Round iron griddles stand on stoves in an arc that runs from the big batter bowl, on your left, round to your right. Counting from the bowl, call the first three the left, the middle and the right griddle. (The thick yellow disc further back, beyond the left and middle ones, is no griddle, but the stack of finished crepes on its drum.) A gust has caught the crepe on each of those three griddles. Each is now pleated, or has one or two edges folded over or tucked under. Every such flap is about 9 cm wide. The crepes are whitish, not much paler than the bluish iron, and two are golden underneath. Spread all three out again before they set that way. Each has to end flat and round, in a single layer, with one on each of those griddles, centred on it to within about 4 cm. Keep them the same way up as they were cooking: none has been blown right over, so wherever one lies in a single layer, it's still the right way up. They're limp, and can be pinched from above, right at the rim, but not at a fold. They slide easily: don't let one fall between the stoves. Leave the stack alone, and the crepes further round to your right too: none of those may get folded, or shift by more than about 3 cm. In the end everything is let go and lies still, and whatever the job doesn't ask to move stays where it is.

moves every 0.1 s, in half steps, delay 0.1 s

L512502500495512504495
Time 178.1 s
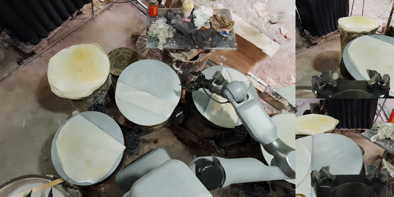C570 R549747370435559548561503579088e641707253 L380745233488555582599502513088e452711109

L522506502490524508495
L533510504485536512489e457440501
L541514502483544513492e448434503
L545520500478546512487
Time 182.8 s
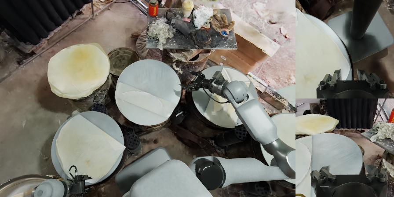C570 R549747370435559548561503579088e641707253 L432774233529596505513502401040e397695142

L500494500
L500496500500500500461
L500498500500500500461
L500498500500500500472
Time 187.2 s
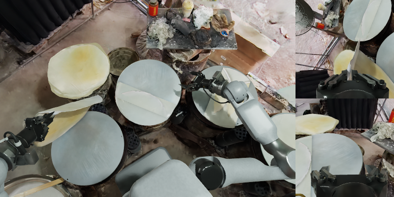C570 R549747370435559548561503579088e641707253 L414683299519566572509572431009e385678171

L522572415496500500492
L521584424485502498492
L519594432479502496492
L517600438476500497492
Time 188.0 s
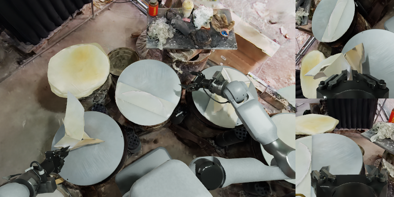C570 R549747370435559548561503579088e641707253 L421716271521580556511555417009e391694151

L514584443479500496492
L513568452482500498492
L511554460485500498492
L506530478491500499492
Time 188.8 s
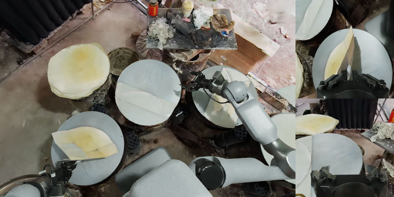C570 R549747370435559548561503579088e641707253 L423733259523588542512540409009e394698145

L497480508504502500492
L495456516510502499492
L491438523512500500492
L490436524513500501492
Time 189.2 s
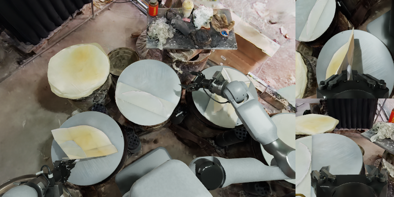C570 R549747370435559548561503579088e641707253 L423727261524586546512544411009e394697146

L491436525513500501492
L491438525513500501492
L492438524512500503492
L492436524511500502492
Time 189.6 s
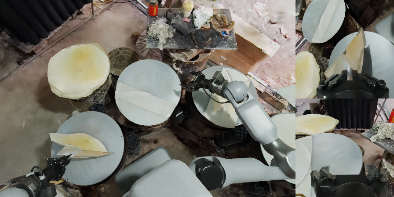C570 R549747370435559548561503579088e641707253 L421715265523582553511551415009e392695149

L494436525511500502492
L492436524512500500492
L495436523512500500492
L494436525511500502492
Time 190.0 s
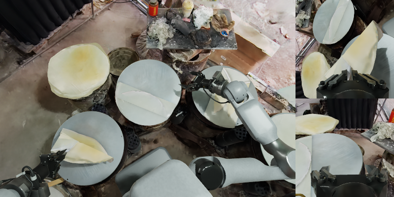C570 R549747370435559548561503579088e641707253 L420705269523579557511556418009e390692152

L497442524509500501492
L497448520509500501492
L498468511
L500484504
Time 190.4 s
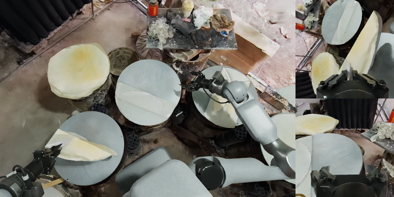C570 R549747370435559548561503579088e641707253 L419694273522575562510561422009e389689156

L501496503
L502496501
hold
hold
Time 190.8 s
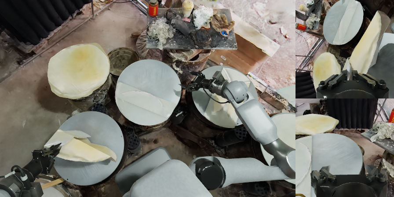C570 R549747370435559548561503579088e641707253 L419694273522575562510562422009e389688156

hold
hold
hold
L499490502494488494492
L500482504489476491492
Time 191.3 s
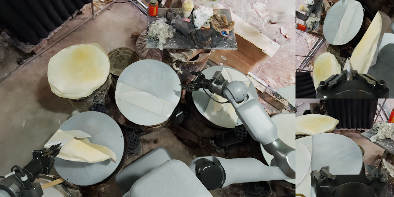C570 R549747370435559548561503579088e641707253 L419694273522576562513561422009e389687156

L499476509489474491492
L497478508487474490492
L496478507489474488492
L496478507487472490492
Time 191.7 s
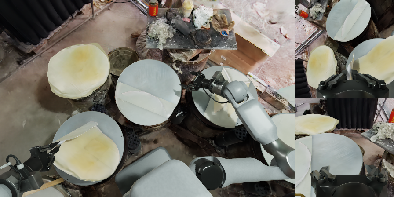C570 R549747370435559548561503579088e641707253 L420689275517579559532552421009e389678160

L497478508487472490492
L496478510487474490492
L495480511486472489492
L493482512486472489492e590364469
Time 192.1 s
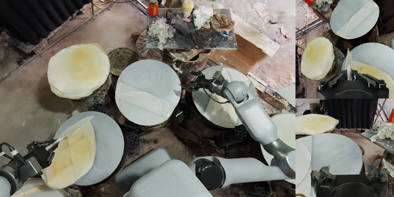C570 R549747370435559548561503579088e641707253 L421684278514583554552540425009e396661161

L484480507486468492492e606362474
L478480505486466492492
L485482509487468490492
L486484510487470490492
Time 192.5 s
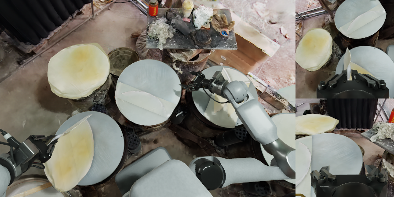C570 R549747370435559548561503579088e641707253 L421680281510587548570528434009e413638159

L486484510489472488492
L487482513492474486492e579434532
L486484515498480480492
L489484514504484474492
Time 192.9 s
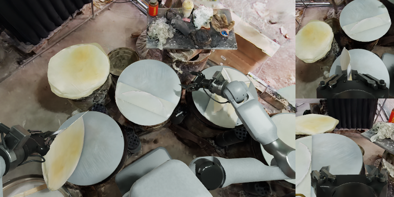C570 R549747370435559548561503579088e641707253 L420677284512589545581518444009e426626164

L492486516507486469492e500498507
L491486518508486472492e502496508
L487488520507486474492
L492488521506488471492
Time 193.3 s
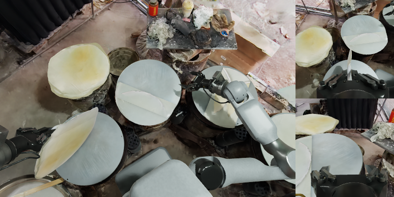C570 R549747370435559548561503579088e641707253 L419672288525582552589501454009e427624166

L492488521507488469492e498498511
L489490521509486470492e503494511
L487492520506486475492
L491496518505490477492
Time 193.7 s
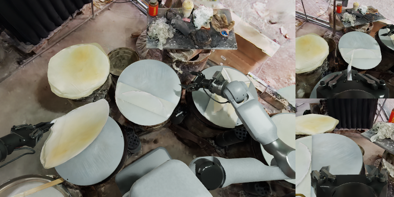C570 R549747370435559548561503579088e641707253 L418669292537572559591485461009e426624167

L495498511503494488492
L494502501e510492506
Le517488506
hold
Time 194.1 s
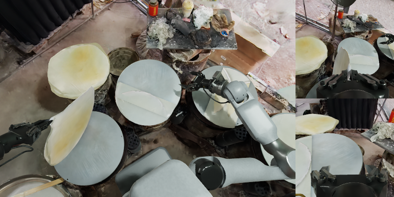C570 R549747370435559548561503579088e641707253 L417668294539569561591480464009e425624168

hold
hold
hold
hold
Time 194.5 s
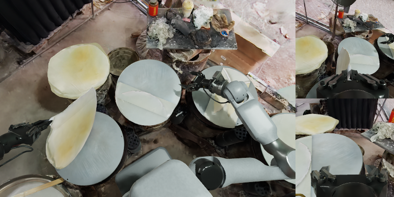C570 R549747370435559548561503579088e641707253 L417668294539569561591481464009e426624168

hold
hold
hold
hold
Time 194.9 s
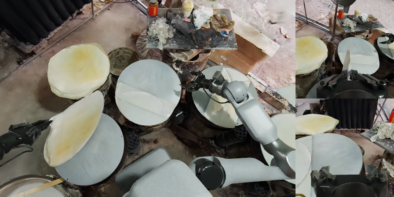C570 R549747370435559548561503579088e641707253 L417668294539569561591481464009e426624168

hold
hold
hold
hold
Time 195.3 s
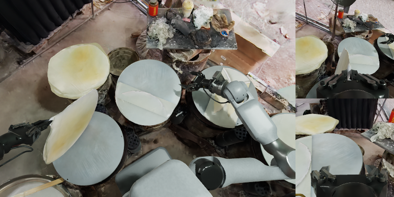C570 R549747370435559548561503579088e641707253 L417668294539569561591480464009e426624168

hold
hold
hold
hold
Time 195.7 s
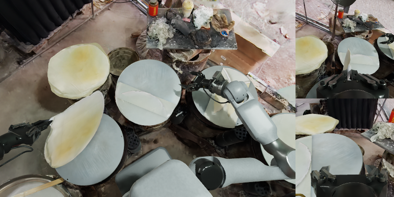C570 R549747370435559548561503579088e641707253 L417668294539569561591480464009e426624168

hold
hold
hold
hold
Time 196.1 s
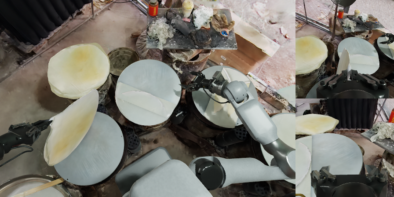C570 R549747370435559548561503579088e641707253 L417668294539569561591480464009e426624168

hold
hold
hold
hold
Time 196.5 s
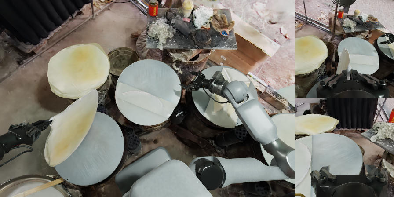C570 R549747370435559548561503579088e641707253 L417668294539569561591480464009e426624168

hold
hold
hold
hold
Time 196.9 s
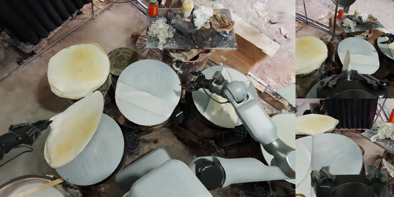C570 R549747370435559548561503579088e641707253 L417668294539569561591480464009e426624168

hold
hold
hold
hold
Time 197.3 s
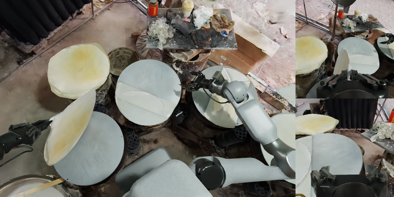C570 R549747370435559548561503579088e641707253 L417668294539569561591480464009e426623170

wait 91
L486502519503502502492
L471502539504502505492
L462502547506502506492e504482559
L461500548505504508492e510478563
L457504546505502508492
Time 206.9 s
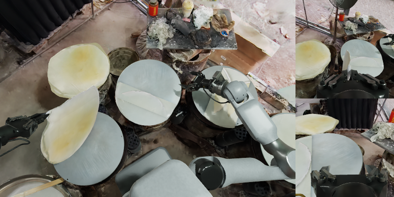C570 R549747370435559548561503579088e641707253 L412668302538568562591486460009e425622177

L457504546506502509492
L460502546508504510492
L459502547508504510492e491500549
L459506547510506511493e490502546
